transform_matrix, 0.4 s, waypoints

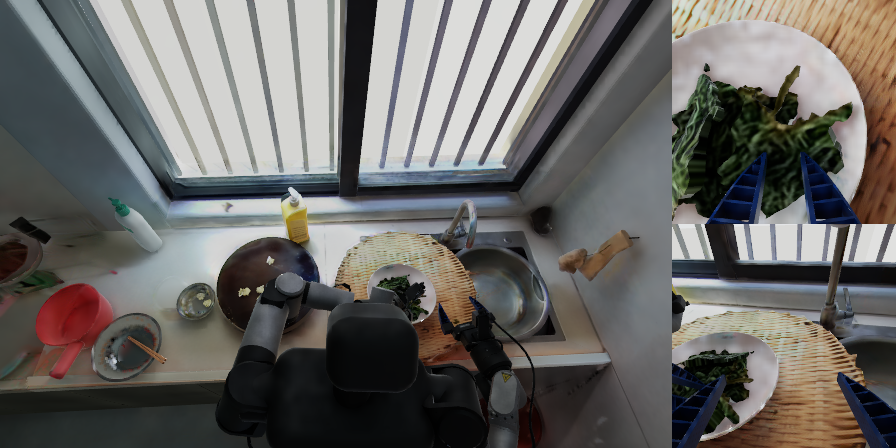R 313 -355 149, 93 24 -28, 25 -97 -1, 102. L 335 -208 49, 34 -44 -83, -79 -61 0, 30. Camera -99 30 1244, 55 1 -84, 2 -100 1
right matrix: 0.275 0.251 0.928 0.313 0.060 -0.968 0.244 -0.355 0.960 -0.011 -0.281 0.149; gripper: 0.102
left matrix: 0.507 -0.792 0.340 0.335 -0.657 -0.611 -0.442 -0.208 0.558 0.000 -0.830 0.049; gripper: 0.030

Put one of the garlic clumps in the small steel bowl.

right matrix: 0.275 0.253 0.928 0.313 0.062 -0.968 0.245 -0.355 0.959 -0.010 -0.282 0.149
left matrix: 0.516 -0.793 0.324 0.338 -0.681 -0.609 -0.406 -0.195 0.520 -0.011 -0.854 0.079; gripper: 0.045
